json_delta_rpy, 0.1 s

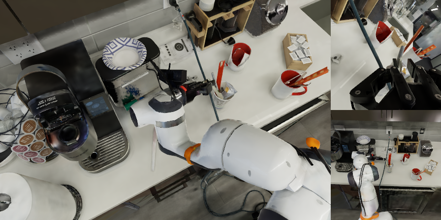R 689 -16 157, 16 -95 -28, -70 -31 64, 26. Camera 334 342 902, 39 -19 -90, -43 -90 0

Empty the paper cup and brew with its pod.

{"arm": {"position": {"x": 0.4, "y": 0.0, "z": -0.2}, "grip": 0.29}}
